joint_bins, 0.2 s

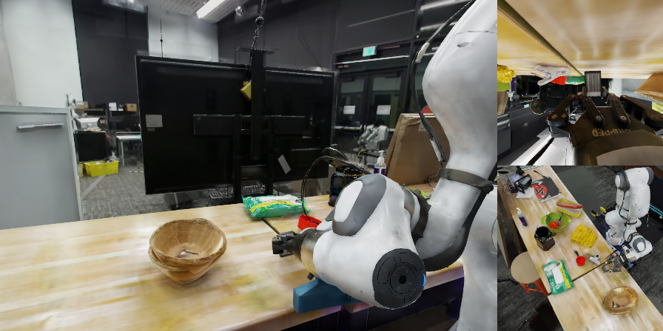R joints 60 -17 0 -166 -88 111 147, 358 176 61, 88 -36 -32, 37 93 -1, 40. Camera -55 590 352, 80 -57 -19, -58 -82 1

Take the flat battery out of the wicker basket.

128 132 128 129 127 128 132 0
